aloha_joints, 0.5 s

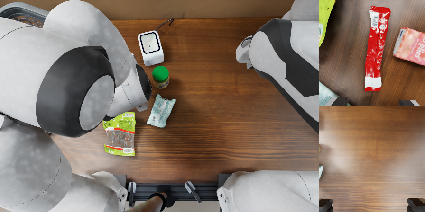R joints -1 -37 -1 -158 1 120 44, 335 -257 339, 0 2 -100, -2 -100 -2, 78. L joints -17 16 -8 -154 -47 174 -39, 374 119 83, 4 -15 -99, 96 28 0, 52. Camera 26 26 902, 32 2 -95, 0 -100 -2
[-0.296, 0.286, -0.142, -2.690, -0.828, 3.039, -0.677, 0.66, -0.018, -0.650, -0.013, -2.752, 0.015, 2.103, 0.769, 1.00]

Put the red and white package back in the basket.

[-0.200, 0.400, -0.245, -2.639, -0.893, 3.107, -0.549, 0.66, -0.018, -0.650, -0.013, -2.752, 0.015, 2.103, 0.769, 1.00]
